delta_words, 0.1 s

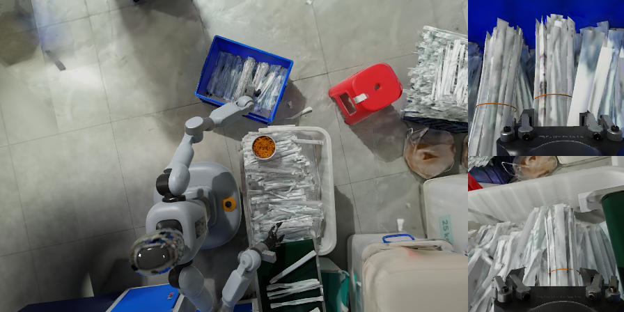R 198 1518 -396, 60 72 34, 17 29 -94, 76. L 61 1858 453, 22 82 53, 94 -4 -33, 54. Camera 2004, -4 100 0, 100 4 0

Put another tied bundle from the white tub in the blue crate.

R right 1 up 1 near 1 tipaway 0 close 2 L down 4 tipaway 0 close 41
